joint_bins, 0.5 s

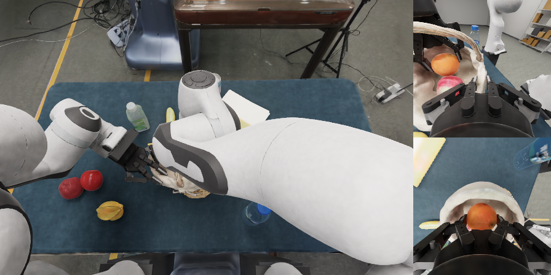R joints 5 2 27 -137 11 135 65, 385 30 156, -14 8 -99, -99 -9 13, 70. L joints -28 5 37 -145 -45 98 105, 312 138 161, -42 -74 -52, -90 43 12, 21. Camera 131 -24 854, 41 2 -91, 1 -100 -2

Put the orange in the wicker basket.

127 128 128 129 128 127 127 254 128 128 128 128 128 128 128 0
